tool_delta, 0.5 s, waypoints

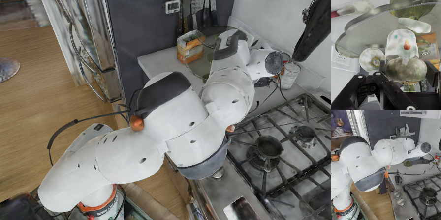R 291 616 826, -10 59 80, -99 0 -13, 57. Camera 779, 0 75 66, 100 0 0

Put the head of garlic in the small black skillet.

R490500484500500500460
